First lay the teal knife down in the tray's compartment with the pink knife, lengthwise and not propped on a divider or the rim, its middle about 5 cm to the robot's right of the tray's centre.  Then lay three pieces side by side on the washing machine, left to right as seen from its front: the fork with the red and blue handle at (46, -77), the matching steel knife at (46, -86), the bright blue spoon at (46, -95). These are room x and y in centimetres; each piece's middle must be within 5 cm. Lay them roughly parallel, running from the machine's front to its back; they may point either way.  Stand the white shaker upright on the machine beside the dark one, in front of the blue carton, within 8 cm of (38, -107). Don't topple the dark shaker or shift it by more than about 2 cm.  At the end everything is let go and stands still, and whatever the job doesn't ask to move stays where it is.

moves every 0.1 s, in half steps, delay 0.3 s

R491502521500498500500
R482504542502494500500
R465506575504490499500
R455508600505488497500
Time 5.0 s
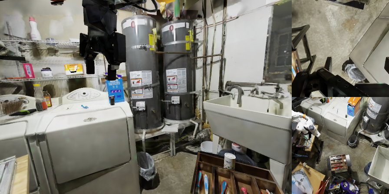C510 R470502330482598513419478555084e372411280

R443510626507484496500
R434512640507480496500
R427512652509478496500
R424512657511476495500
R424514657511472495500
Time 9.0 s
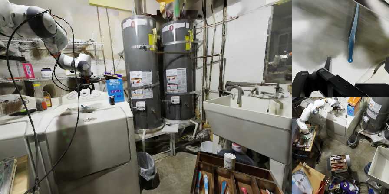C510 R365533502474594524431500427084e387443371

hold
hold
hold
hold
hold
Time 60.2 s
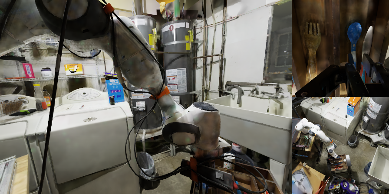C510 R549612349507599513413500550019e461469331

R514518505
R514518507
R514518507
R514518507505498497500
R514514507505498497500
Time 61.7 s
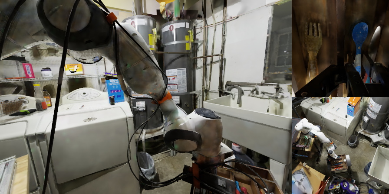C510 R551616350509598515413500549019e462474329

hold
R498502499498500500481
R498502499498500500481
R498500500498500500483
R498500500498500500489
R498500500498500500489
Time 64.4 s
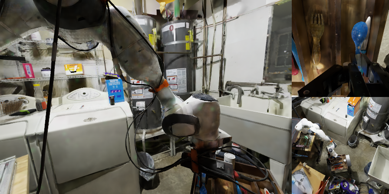C510 R551603351510598515413501549011e459463330

R469472493
R477478491
R482482494
R489486497
R494492500
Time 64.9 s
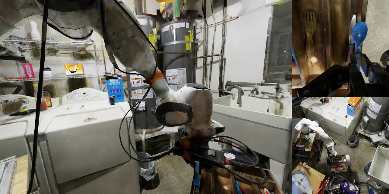C510 R545596353509599515413500549011e455454331

hold
hold
R505504503
R505504503
R505504503
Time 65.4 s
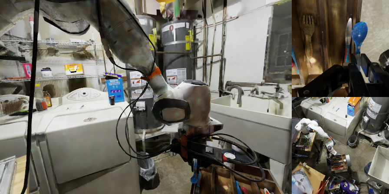C510 R543593352508599514413500549011e454451331

R505504503
R505504503
R505504503
R507504502
R506504500
R506504500
R506504500
R491494515502498500490
R476486529
R452470549504494499490
R431456563504492499490
R404436578504490499490
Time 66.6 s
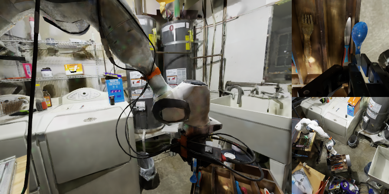C510 R543593353508599515413500549011e454451331

R384420589504490499490
R369410594504490499490
R361406594506490500490
R356406593506490500490
R357408589506490500490
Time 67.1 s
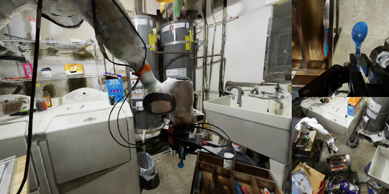C510 R533588368508598518409499542011e448445334

R359410587506488500490
R359414587508488500490
R361416586508488500490
R363420586508488500490
R363422586508488500490
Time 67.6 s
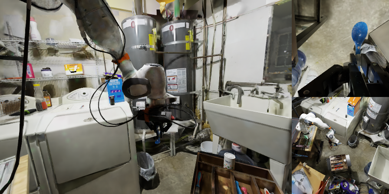C510 R511574390506597523405498532011e435431337

R365424587508486500490
R366426589508486500490
R367428589508486500490
R369430588508486500490
R369434588508486500490
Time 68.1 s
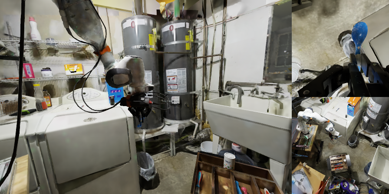C510 R488561411503596529402497521011e422423337

R372438590508486500490
R372440590508484500490
R374444591508484500490
R377446594508484498490
R381450600508484498490
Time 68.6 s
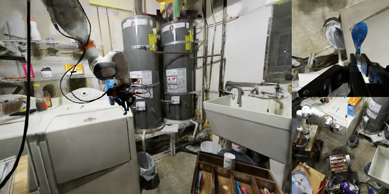C510 R464550432499594535400496508011e412418338

R382454604508484498490
R383458608508484500490
R385462611508484500490
R389470618508486500490
R390476622508486500490
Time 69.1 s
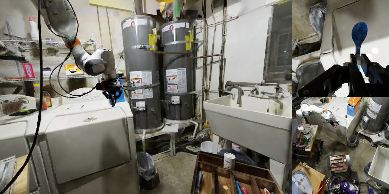C510 R440540452495592540400497495011e405417340

R392482628506486500490
R393486634506486500490
R399492639504486501490
R401496642504486501490
R409506646502488501490
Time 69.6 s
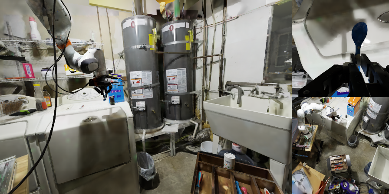C510 R418533474491589545401499483011e401421347

R414512653502488501490
R422522660502488501490
R428530666502490500490
R438552658502492500490
R444572648500494500490
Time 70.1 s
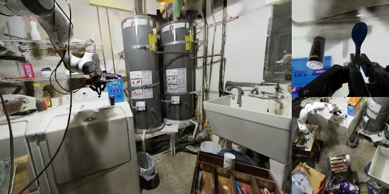C510 R398530498486586548404500473011e398431361

R459590617
R473600589
R486596559
R491584539
R496566524
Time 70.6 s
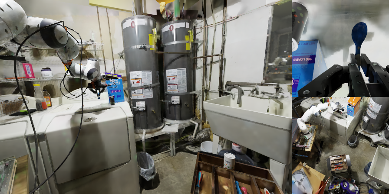C510 R387539521483585549405499468011e395453376

R496552517
R495540512
R494534510
R494528508
R493526506
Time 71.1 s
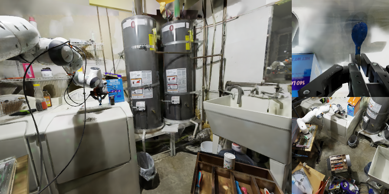C510 R386554527482586549405498468011e394468382

R495524503
R494522501
R494520501499500496518
R494518500499500496518
R494518500499498496518
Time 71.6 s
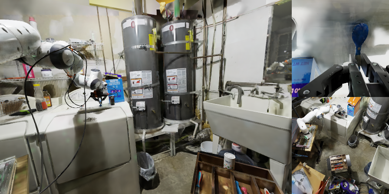C510 R386556527482585549405498469011e394471383

R494514501499500496516
R495508503501500496508
R497500505
R499498502
R502496501
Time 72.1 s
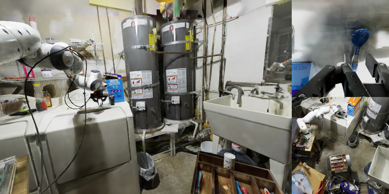C510 R385559527483586548405499468029e393472383

R504498499
R504498499
hold
hold
hold
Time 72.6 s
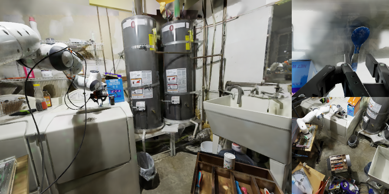C510 R385559528484586549405500468029e392473384

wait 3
R500484494
R502466491
R504436484
R508412475
R524400440
R536400406492502502500
R556422362488506503500
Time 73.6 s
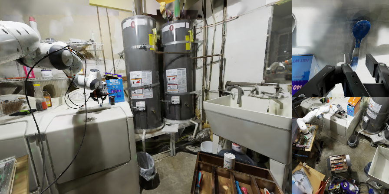C510 R386554529484585550405501469029e393470383

R565442329488508503500
R571464307488510503500
R572478294488510503500
R578488293488510503500
R581492296490510502500
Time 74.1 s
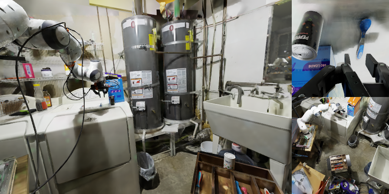C510 R396539518487586550403501474029e397450375

R587498305490510500500
R591504312490510500500
R594508324492512500500
R596512332492512500500
R598516340492512500500
